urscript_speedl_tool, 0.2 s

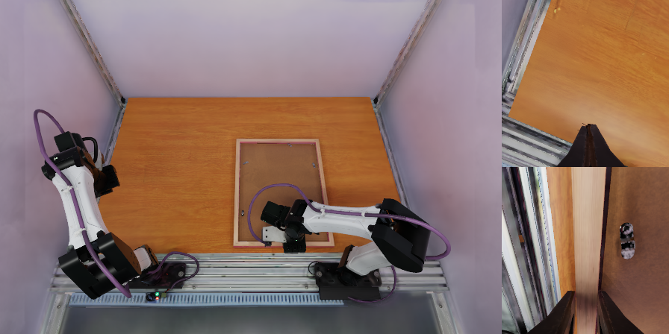R 139 936 259, 5 100 0, 0 0 100, 14. L -418 766 373, -11 97 23, 90 0 43, 0. Camera 967, 1 86 51, 100 -1 0

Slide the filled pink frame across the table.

speedl(in_tool([0.000, 0.000, 0.000, 0.00, 0.00, 0.00]), a=5) # right
rq_move(255) # right
speedl(in_tool([0.000, 0.000, 0.000, 0.00, 0.00, 0.00]), a=5) # left
rq_move(255) # left
